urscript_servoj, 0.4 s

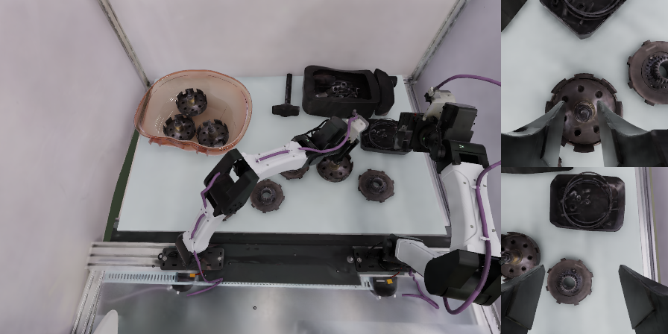R joints -12 64 62 -38 -5 -4, 309 -356 229, 77 -7 -64, -9 -100 0, 85. L joints -56 126 99 -8 1 0, 341 -187 117, 47 -68 -57, -82 -57 0, 35. Camera -156 64 950, 46 6 -88, 2 -100 -6
servoj([-0.2126, 1.1177, 1.0801, -0.6695, -0.0812, -0.0717]) # right
rq_move(3) # right
servoj([-0.9702, 2.1968, 1.7200, -0.1318, 0.0124, -0.0048]) # left
rq_move(150) # left

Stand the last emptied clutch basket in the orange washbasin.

rq_move(0) # right
servoj([-0.9760, 2.2039, 1.6598, -0.0564, 0.0014, -0.0092]) # left
rq_move(147) # left
